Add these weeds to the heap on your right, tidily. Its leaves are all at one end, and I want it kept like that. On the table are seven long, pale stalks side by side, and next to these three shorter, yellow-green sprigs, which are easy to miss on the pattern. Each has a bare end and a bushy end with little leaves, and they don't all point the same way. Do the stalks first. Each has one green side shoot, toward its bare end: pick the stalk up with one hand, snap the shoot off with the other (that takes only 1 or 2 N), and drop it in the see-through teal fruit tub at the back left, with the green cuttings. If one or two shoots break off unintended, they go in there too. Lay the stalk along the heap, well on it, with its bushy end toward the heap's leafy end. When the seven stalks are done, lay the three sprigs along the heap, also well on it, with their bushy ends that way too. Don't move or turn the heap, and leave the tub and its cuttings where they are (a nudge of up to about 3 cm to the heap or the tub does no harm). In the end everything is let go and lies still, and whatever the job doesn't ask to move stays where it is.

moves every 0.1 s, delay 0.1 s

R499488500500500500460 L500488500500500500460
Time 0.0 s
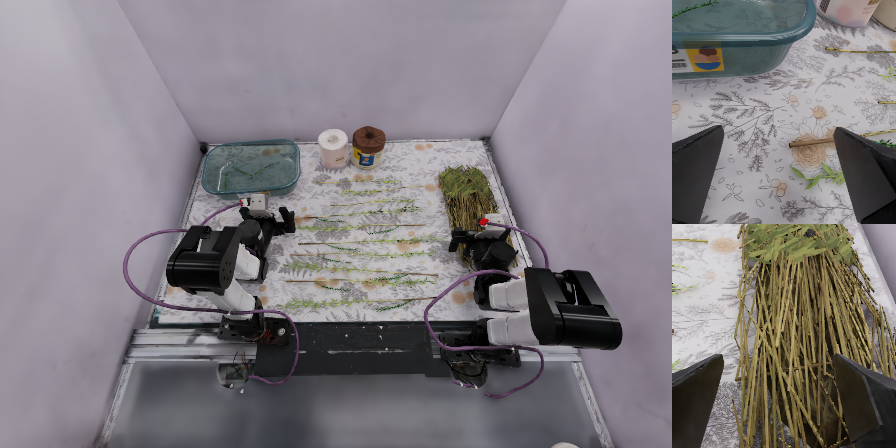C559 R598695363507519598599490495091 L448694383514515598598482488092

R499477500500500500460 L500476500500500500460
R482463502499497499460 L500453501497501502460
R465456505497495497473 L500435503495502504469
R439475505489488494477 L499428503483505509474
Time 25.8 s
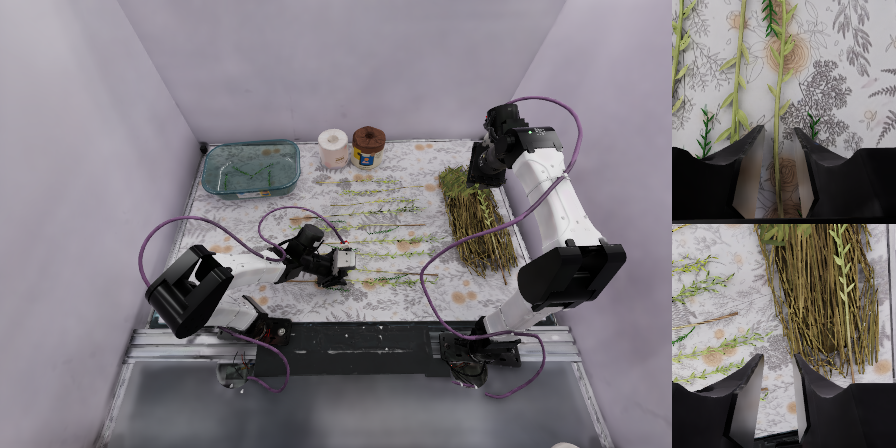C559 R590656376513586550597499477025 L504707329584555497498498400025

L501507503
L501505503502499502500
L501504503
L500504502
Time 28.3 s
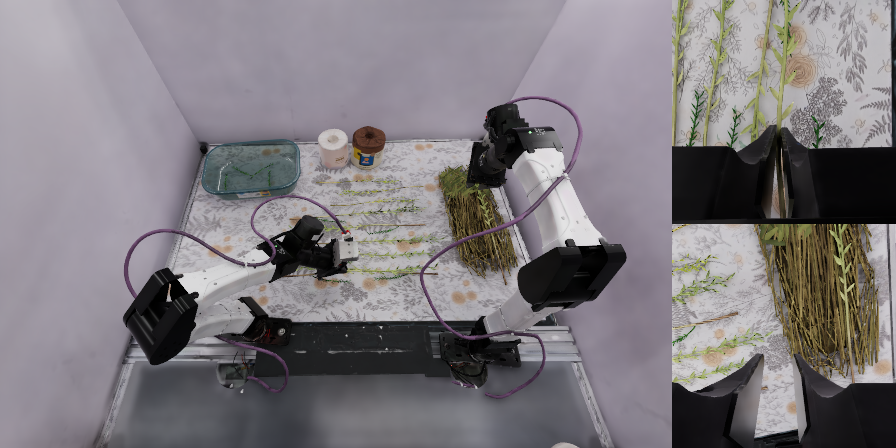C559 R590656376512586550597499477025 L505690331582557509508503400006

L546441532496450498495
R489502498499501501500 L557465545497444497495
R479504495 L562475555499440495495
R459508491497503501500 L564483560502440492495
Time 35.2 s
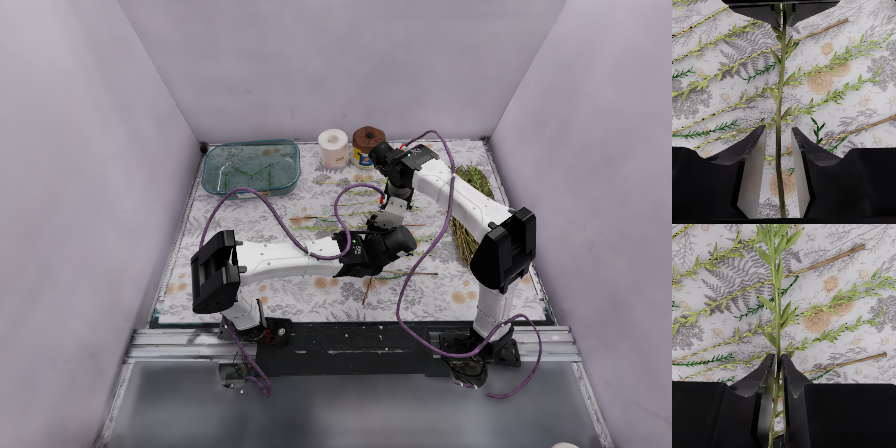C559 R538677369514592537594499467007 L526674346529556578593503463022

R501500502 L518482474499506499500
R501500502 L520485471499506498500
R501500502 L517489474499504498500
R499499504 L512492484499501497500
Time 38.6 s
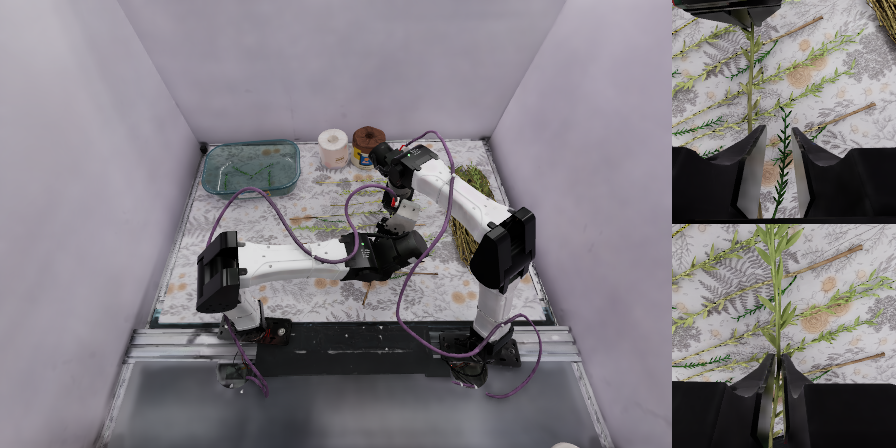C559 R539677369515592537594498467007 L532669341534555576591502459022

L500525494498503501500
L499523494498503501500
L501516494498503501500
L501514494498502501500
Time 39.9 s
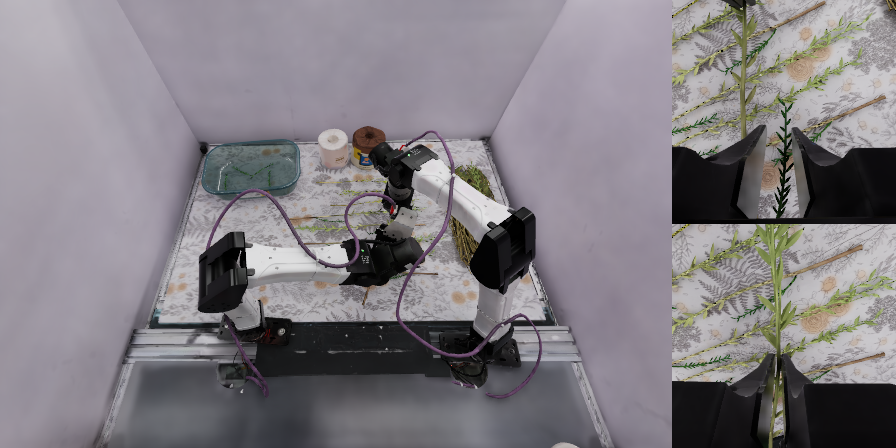C559 R539677369515592537594498467006 L532676341534556575590503457022

L502498499
L501498500
hold
hold
L500499500500500500477
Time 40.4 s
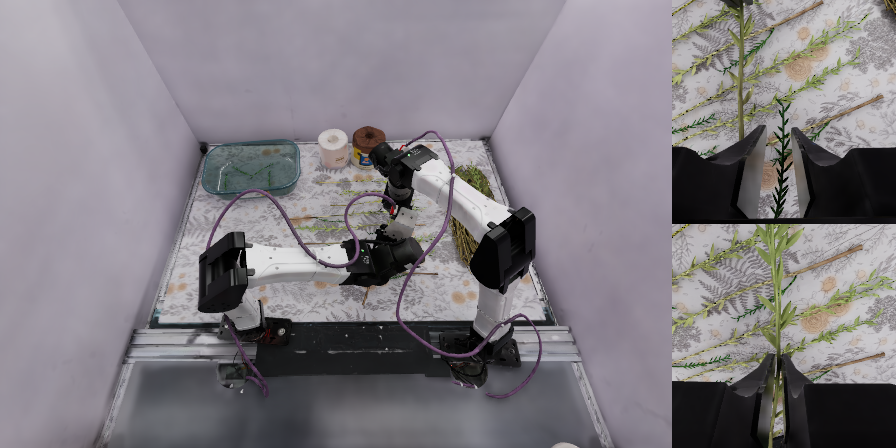C559 R539677369515592537594498467006 L532676340535556575590502457022

L500499500500500500477
L500499500500500500486
hold
hold
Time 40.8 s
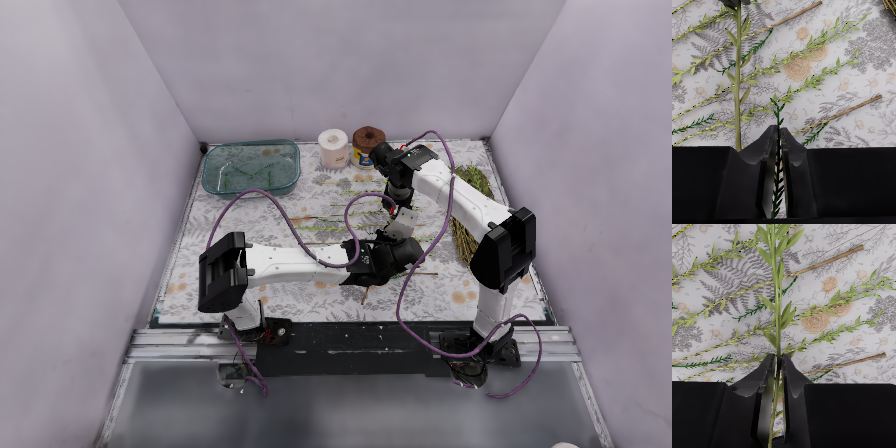C559 R538677369515592537594499466007 L532676340535556575590502456005

hold
L505499495500508500496
L511499490500516500496
L517499484500522500496
L520497478500526499496
L520493474500518498496
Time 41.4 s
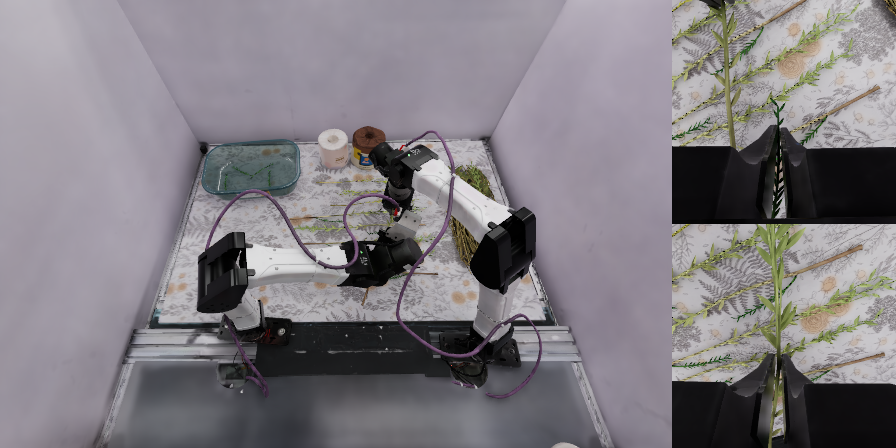C559 R539677368515592537594498467007 L534678339541557571585504448005

L519491471500509497496
R498499503 L512481473499499497496
R498500503 L507471478499491497496
R499500503 L494454488500483498496
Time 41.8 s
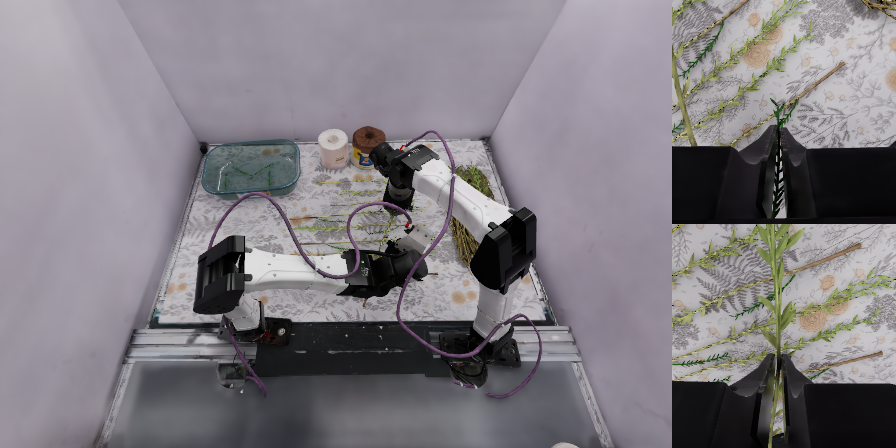C559 R539677368515592537594498467006 L540676330550557565578503437005

R499500502 L481445490500479499496
L450461503500478502496
L424479518500478504496
R509501507 L406498538500480506496
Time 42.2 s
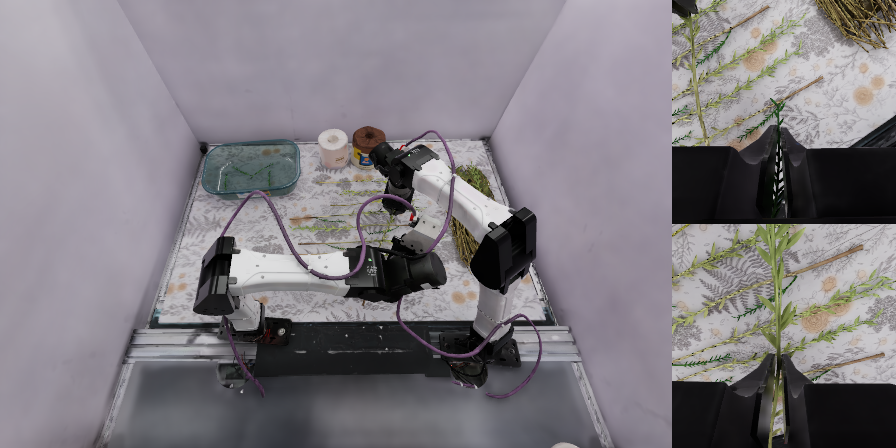C559 R538677368514592537594499467006 L538661325544556570586498449005

R518501513500499500495 L403500551500483504496
R534501523500496500495 L413500560500485502496
R547501530500494500495 L425503560499490502496
R559502535499489500495 L437506560499494502496
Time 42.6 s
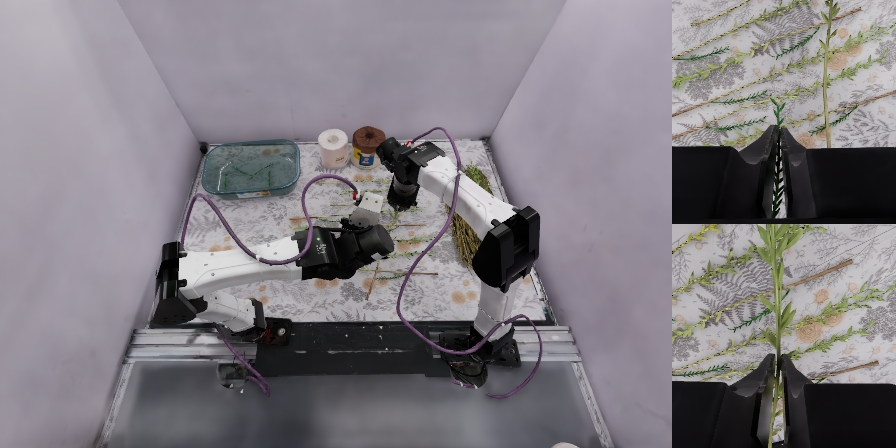C559 R545676373515591538594499465006 L509661341526558577595500467005

R563501537499485500495 L444508561498496501496
R565501537499481501495 L449507562499498500496
R566502537499479501495 L452505563499499499496
R565503536499477501495 L454504564500499499496
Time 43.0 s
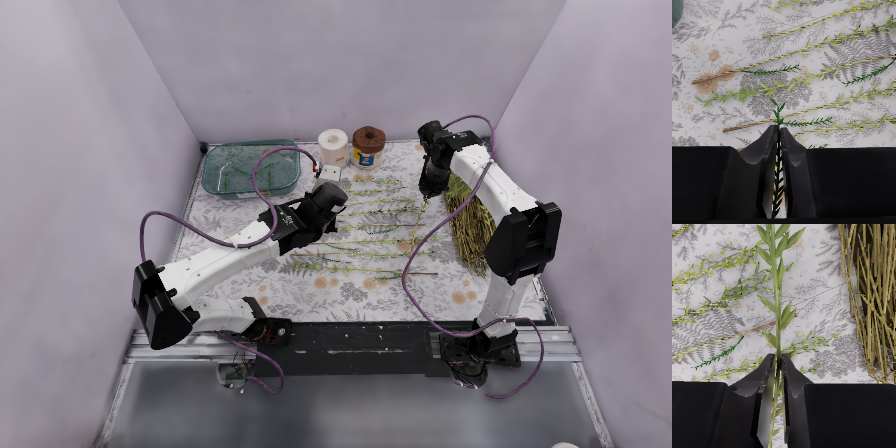C559 R568676384514591538595498469006 L487664361514561578598502481005

R565505537499476501495 L455504565500500499496
R565510532498476501495 L456507567499500500496
R565512526497476501495 L456504569500500499496
R561516520497478502495 L457495573503499498496
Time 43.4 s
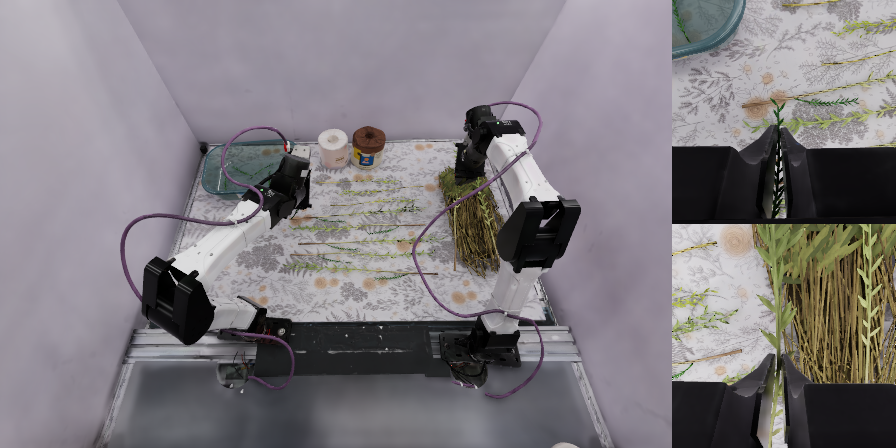C559 R592675394509591541598499481006 L468669380505565576600503491005

R555520515497479502495 L457490575505499497496
R542532510496482502495 L455490575505499498496
R532542507496484503495 L452492575505498498496
R517548506497487503495 L450494574504498499496
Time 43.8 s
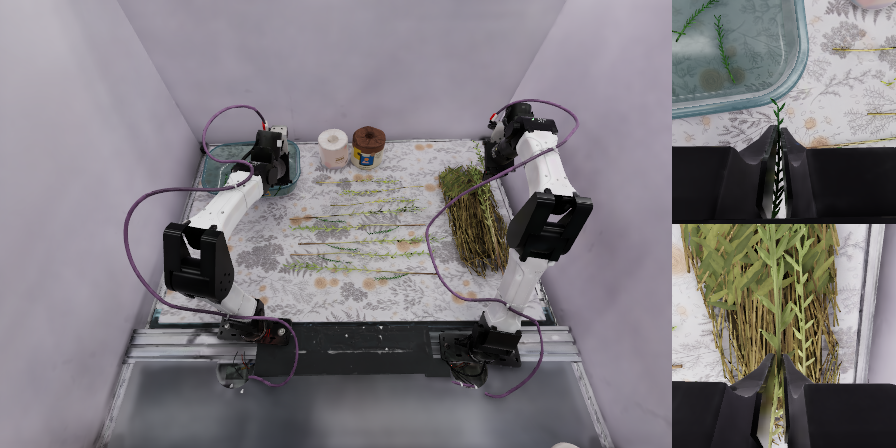C559 R613678398506591541600497492006 L452672402500567574600502498005

R508551507499489503495 L449496574504498499496
R499550507499491503495 L452507569504498499496
R496545509500493503495 L454520562503499499496
R496536510501494503495 L467537543502499499496
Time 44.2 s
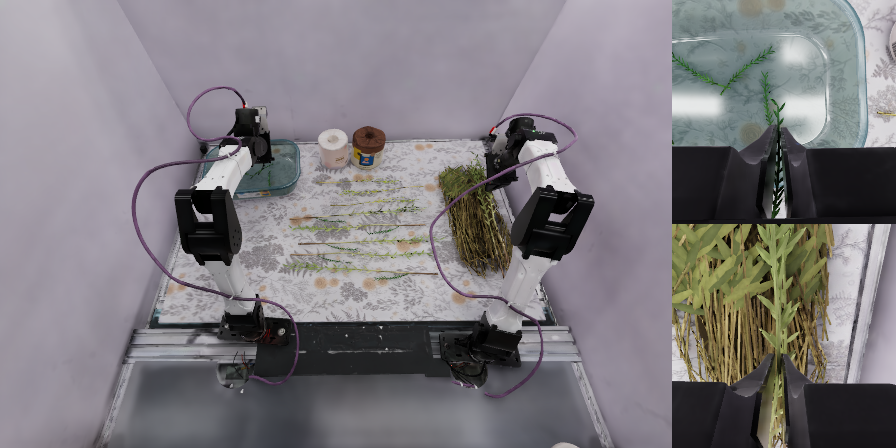C559 R617689398503592538600498498006 L435675423495566575600502505005

R495531508501495503495 L478544532
R495524506501496503495 L490541520504501499496
R494520504500496503495 L496537514506502499496
R495517503500496503495 L497531510505502499496
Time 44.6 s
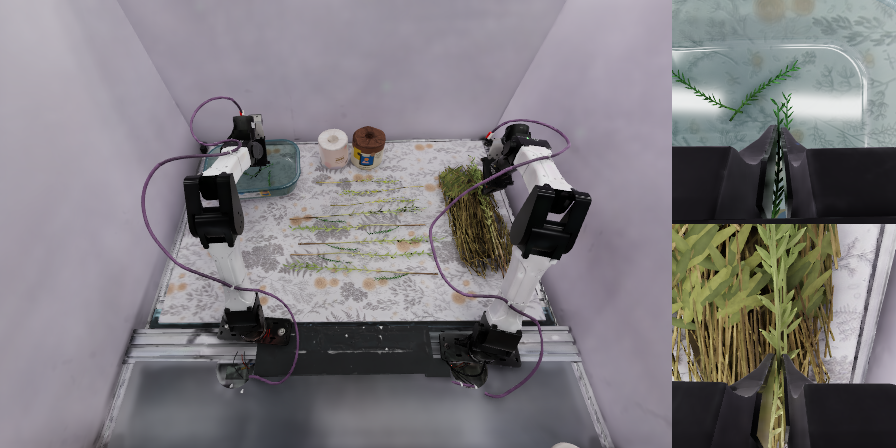C559 R618694399503592540600497499006 L429690431494568573600502507005

R495515503499496503495 L496525508505501500496
R494515501499496503495 L496512509505501500496
R494514501498496504495 L496503508505501500496
R495513500498497503495 L496499507504501500496
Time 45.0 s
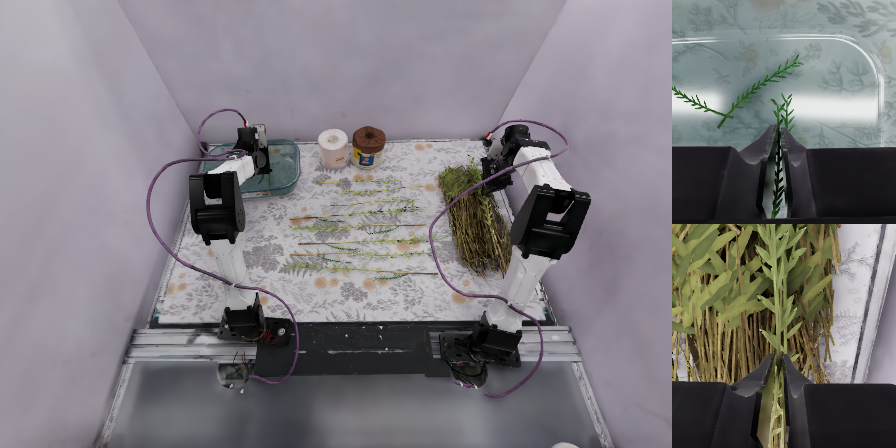C559 R618695400502591541600498500006 L429698432494568573600502507005

R496511500498498503495 L496499505503501499496
R497505500 L496501503
L497502502
R500498500 L497503501
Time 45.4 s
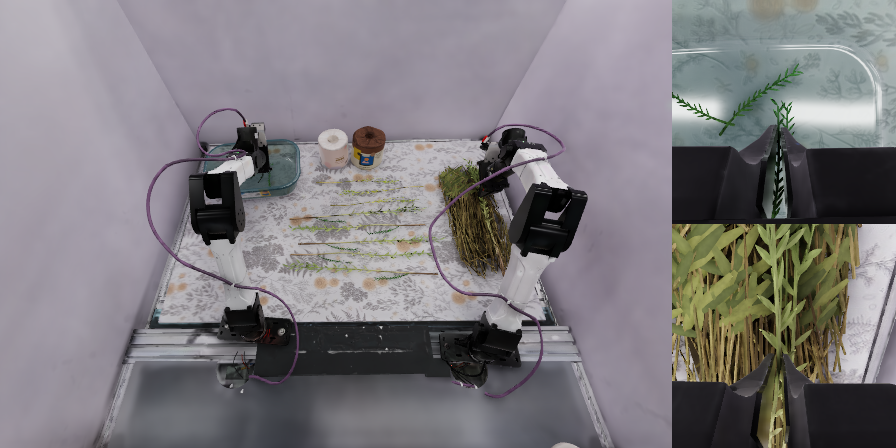C559 R616699400499592539600501502006 L429697433494565575600501507005

L499503500
L501502499
hold
hold
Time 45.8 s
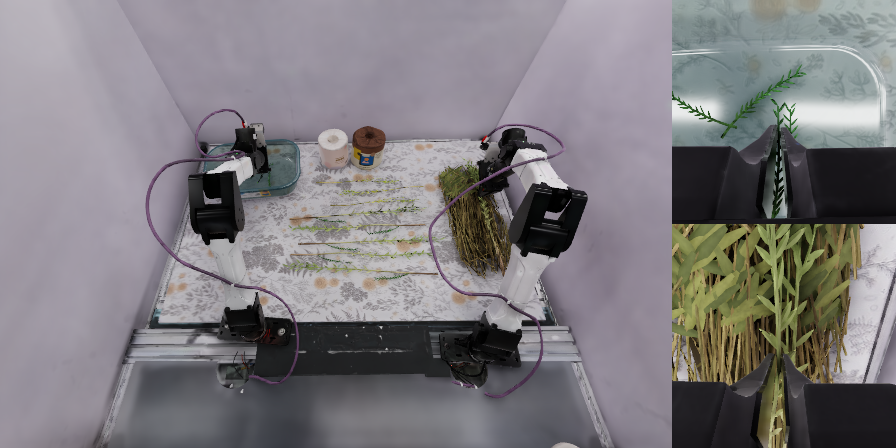C559 R616699400498592539600501503006 L428698433495565576600501506005

hold
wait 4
R501499500500500499521 L500499500500500500519
R501499500500500499521 L500499500501500500519
R500499500500500499518 L500499500501500500517
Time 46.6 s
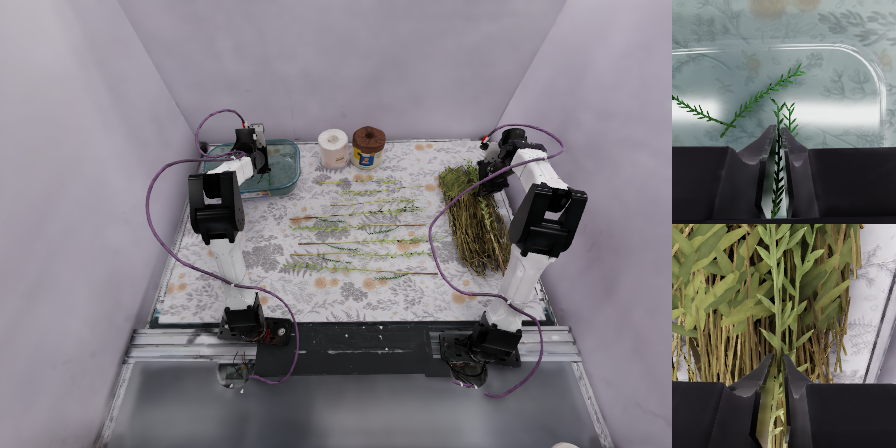C559 R616699400498592539600501503016 L428698433495565575600500506013

hold
L500497501
L500496502
L500496502
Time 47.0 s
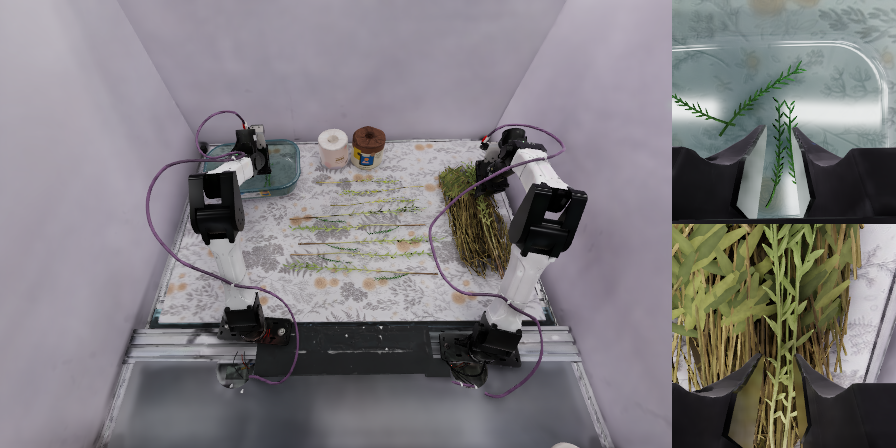C559 R616699400498592539600501503026 L428699433495566575600500506022

R501488500 L500486501
R500477500 L500476501
R488462493500498500500 L500455501
R475450487501495500500 L500433501
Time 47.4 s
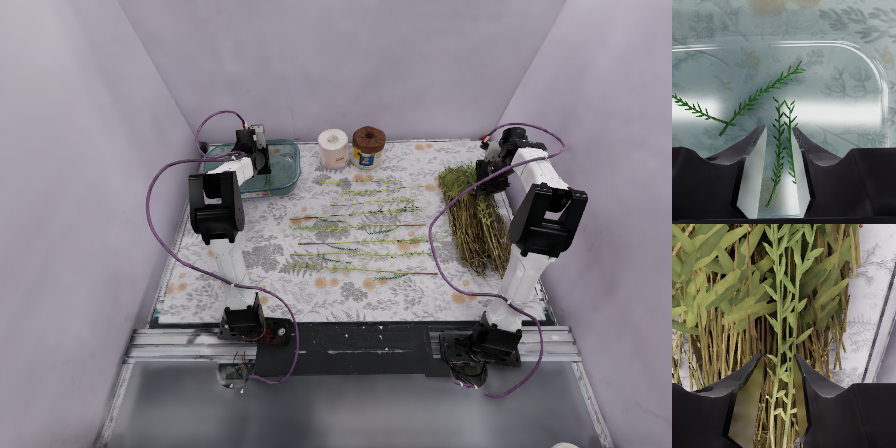C559 R616697400498592539600501503026 L428699433495566575600500506022

R452457472500489500500 L500408502503501501500
R431462463500484500500 L500395498503502501500
R419476456500478500500 L502400479503506500500
R417488455499475500500 L504414459501509500500
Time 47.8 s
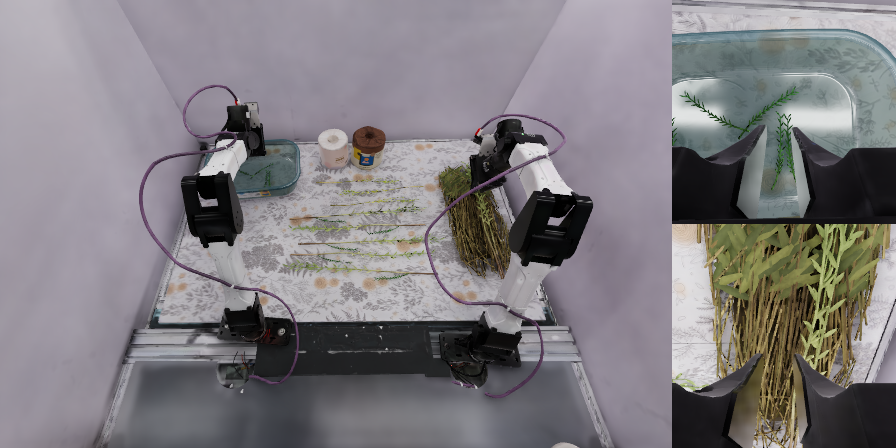C559 R603686393495592539599500512026 L428675436495562578600501505022

R421497457500472500500 L506446430499512500500
R423498461501471501500 L506466417499513500500
R422496463502469501500 L508487410499514500500
R420494464503467502500 L510494416501515499500
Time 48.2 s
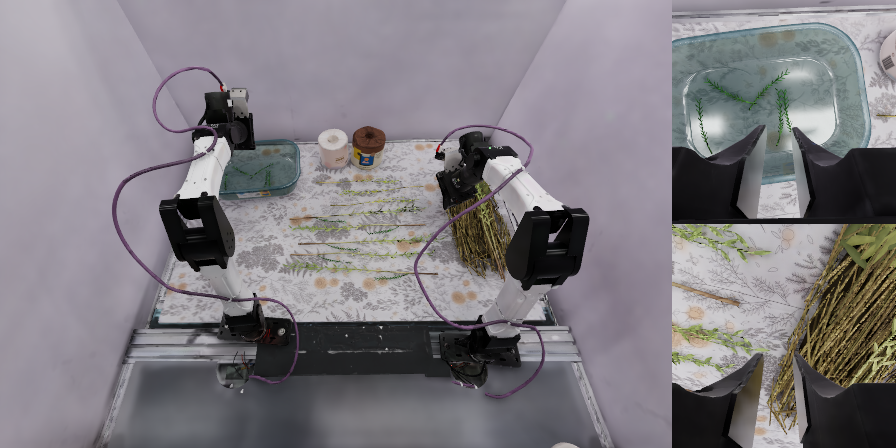C559 R579685379486593533592500539026 L429657418503560580600501496022

R420494463503466503500 L510497429503514499500
R420496461502465503500 L510497438504513499500
R421496460501465503500 L509496451504510500500
R421496459501465502500 L508496459503509500500
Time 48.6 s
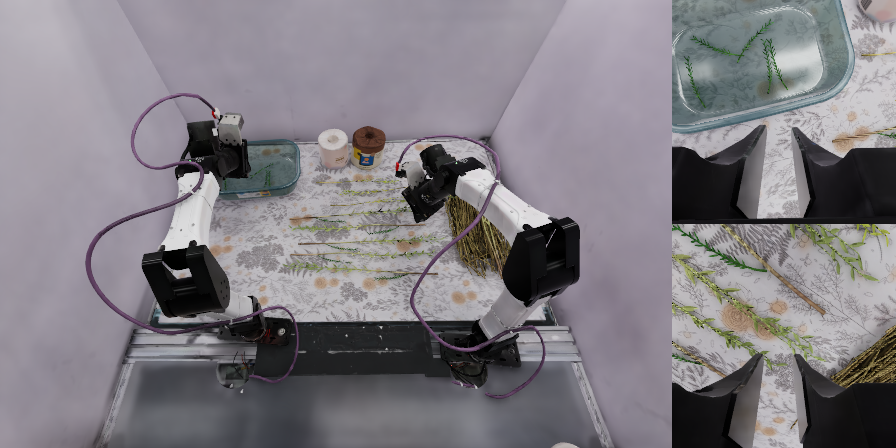C559 R554684367474593528573500568026 L430656394512558580599500486022

R421497457500466502500 L507497469502507500500
R422497457500467502500 L505501474500505499500
R421496458499469502500 L504504482498504499500
R421498459499470502500 L504506489497503499500
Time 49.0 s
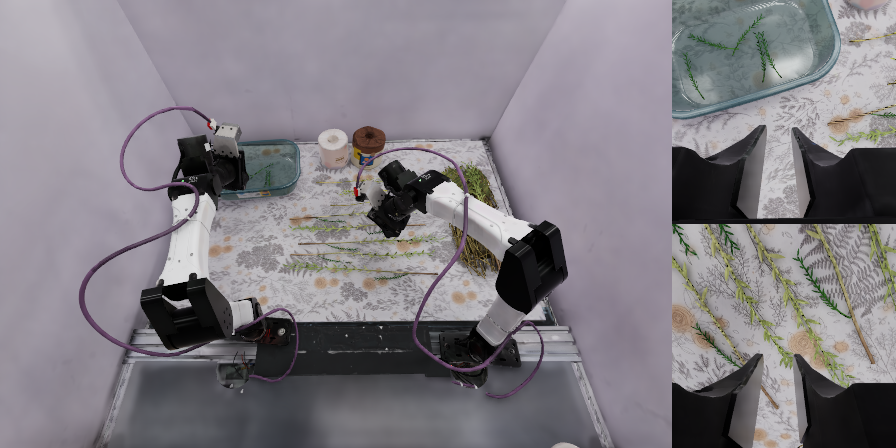C559 R530683355465592519545499589026 L431654385515554583598502481022

R425507459497474500500 L503506494497502499500
R430513458497476499500 L503506495497502499500
R444526466496481499500 L503506495497501499500
R455536473497485499500 L503505495497501499500
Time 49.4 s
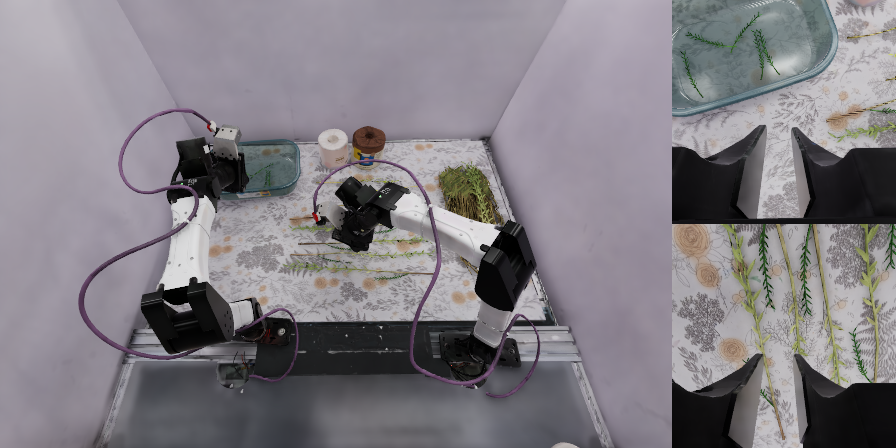C559 R506684343461591509519498598026 L431654384516554582598502479022

R473542484497491500500 L502505496497501499500
R482543492499495501500 L502503497
R490538495499497501500 L501502498
R491532497499497502500
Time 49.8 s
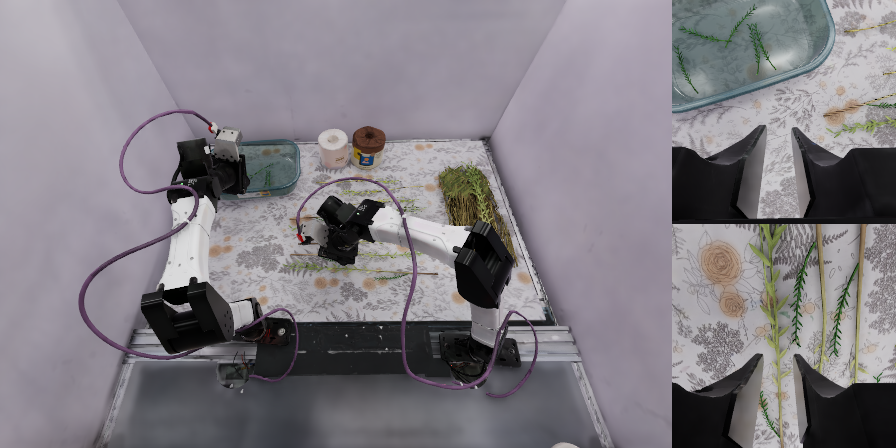C559 R499695338462592504510500599026 L432655383517556581598501479022

R490520498499497502500
R491513497499498502500
R493509496498498501500
R495508495498498500500
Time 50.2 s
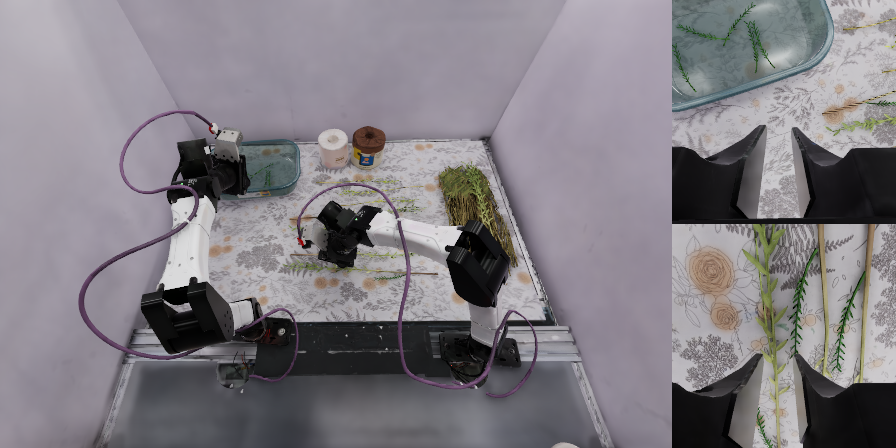C559 R498699339460592505510499600026 L432655383518557580598500478022

R496509493497498500500
R497509493497498499500
R497508494498498499500
R498506495
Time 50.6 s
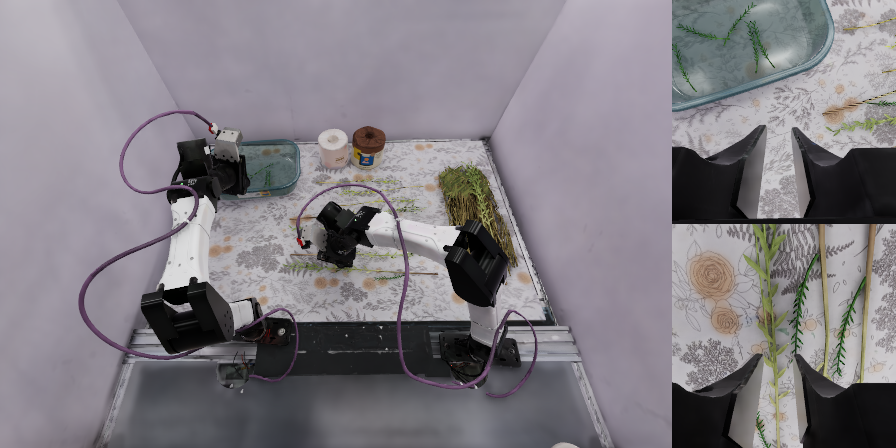C559 R497701339460592504509499600026 L432655383518557580598500478022

R499502497
hold
hold
hold
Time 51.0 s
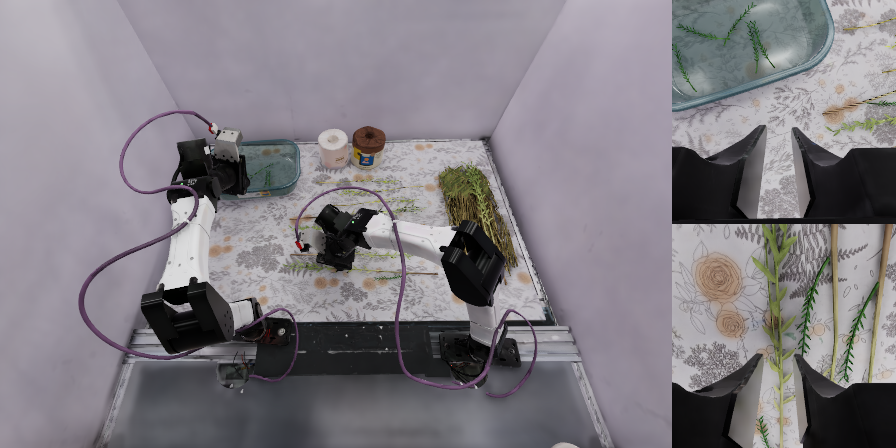C559 R497702337461592503508500600026 L432655383518557580598500478022

R500506500500499501500
R500514500500498501500
R501518500
R500518501
R499514502
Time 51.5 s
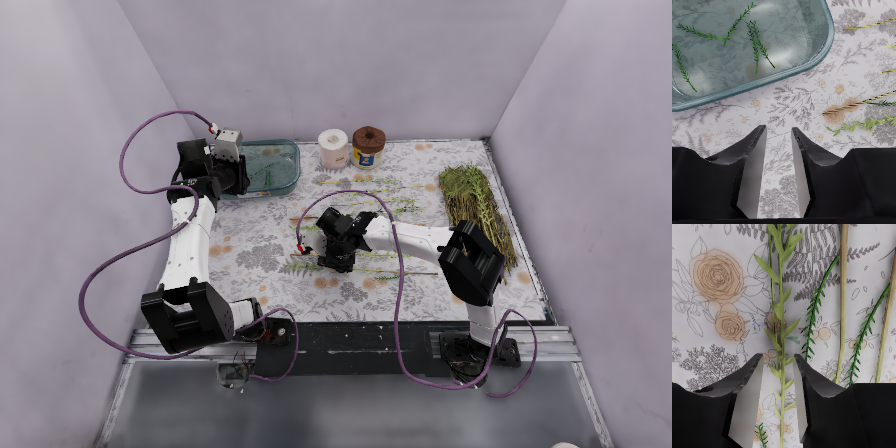C559 R497705337460592502506501600026 L432655383518557580598500478022

R498510503
R498508503
R499508502
R500507501
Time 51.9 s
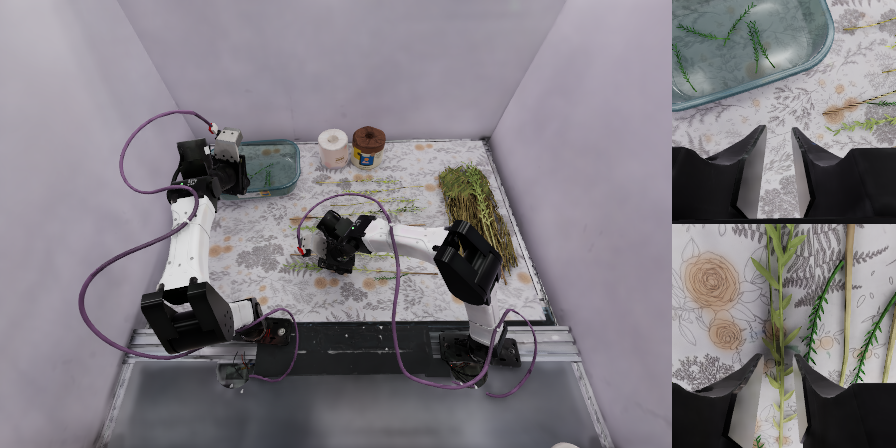C559 R497708337460592502506500600026 L432655383518557580598500478022

R501505501
R500503501
R501503501
R501503501
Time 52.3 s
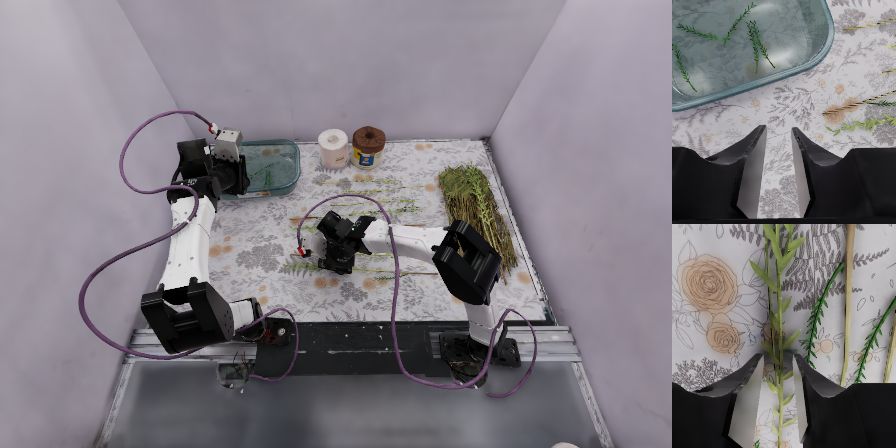C559 R496709337459591502506500600026 L432655383518557581598500478022

R501503500
R501503501
R501503500
R501503500
R502503500
R502503500
R502503500
R502503500
R502503500
R502503500
R502503500499500499474
R501503499499500499474
R502502498499500499483
R503502497499500498495
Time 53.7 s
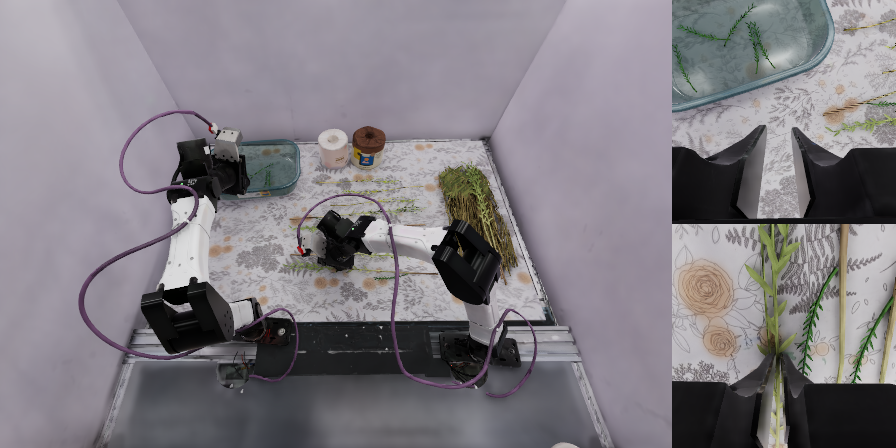C559 R496709338458591503506499600006 L432655383518556581598500478022

R503503497499500498495
R503503497499500498495
R503492497
R503481497
R503461498499503498495
R502440499499505499495
R499417505501517501495
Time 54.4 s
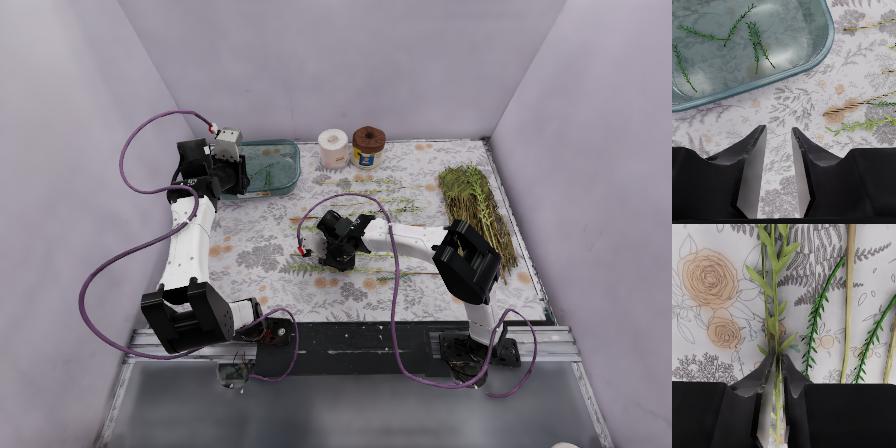C559 R497707337461592501506502600006 L432655383518556581598500478022

R500403509502530502495
R504404521503541501495 L510501494
R509410532503548501495 L520501487
R513432544503551500495 L539503474
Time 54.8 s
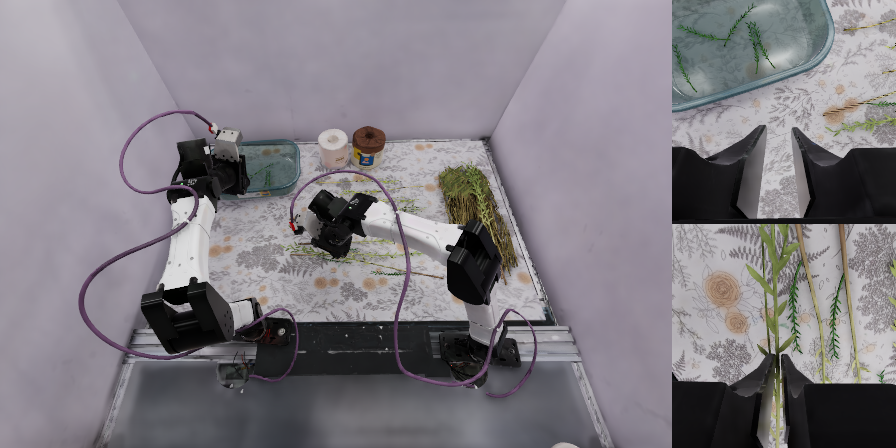C559 R494690340462592507523502597006 L432655383518556581598500478022

R518458552500553498495 L555505462
R527485555498555496495 L566507453
R532495554498555495495 L567509449499495499500
R543491545500554497495 L565514448497492499500
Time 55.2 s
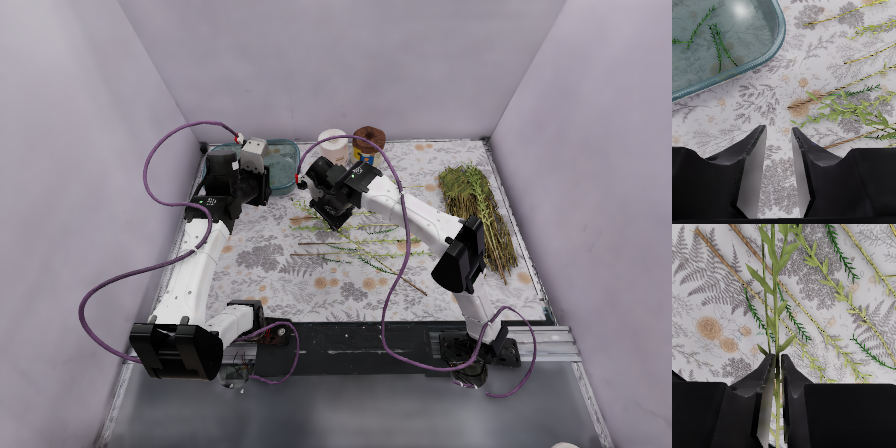C559 R494676357469592526568502573006 L452654373524554581596502471022

R549483539503554499495 L560518448495490500500
R561481528504554499495 L556520449495487501500
R567481521505554499495 L553520451496485502500
R571480511506552500495 L551519454498484502500
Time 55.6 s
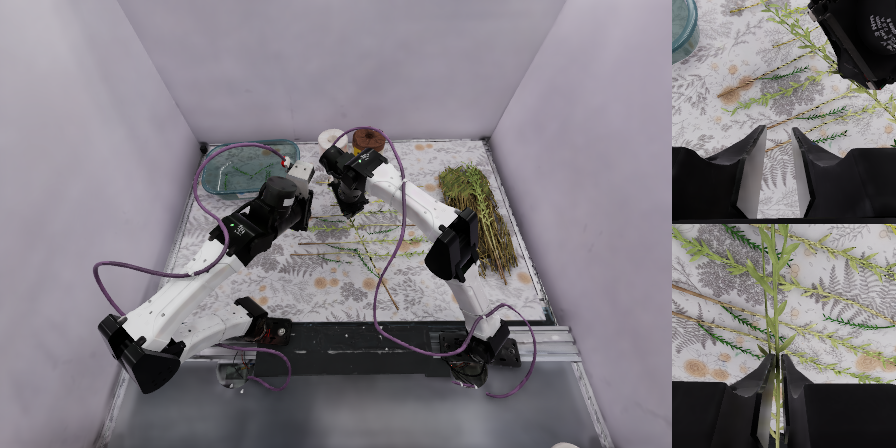C559 R507681368490594533594499533006 L479656355531555578593500463022

R571470506509549501495 L551514459500483502500
R564464505512543502495 L553508470503483500500
R557464506514537503495 L556507478505484499500
R546470506513528502495 L549507490505485498500
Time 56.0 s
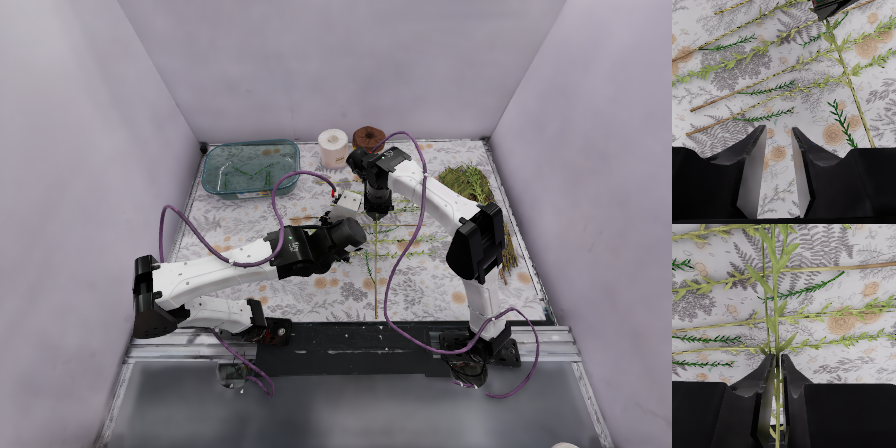C559 R528682368508595531599494490006 L502663339527560575594502465022

R537474505512521502495 L543508497505488498500
R523474507511514501495 L530505503505490498500
R513474507511509501495 L523502504506493498500
R508472507511505501495 L512497503506494499500
